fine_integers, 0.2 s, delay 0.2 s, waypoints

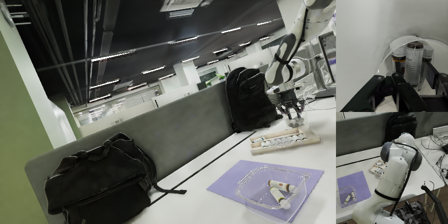R 577 -408 63, 1 1 -100, -99 -10 -1, 40. Camera 63 607 411, 88 -46 -6, -45 -81 -37
57693,-40784,6320,-23235,20933,29,4037

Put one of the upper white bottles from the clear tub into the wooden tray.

57617,-40828,6214,-23253,20887,15,4000
